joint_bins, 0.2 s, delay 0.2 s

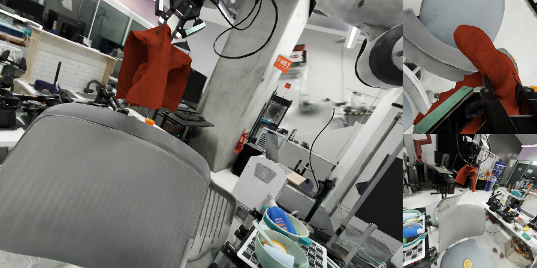R joints 19 41 -12 -43 28 82 47, 685 260 572, -9 34 -94, 57 79 23, 25. Camera 293 602 507, 48 -85 -23, -75 -53 40

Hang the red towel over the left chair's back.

131 130 126 130 129 133 143 0
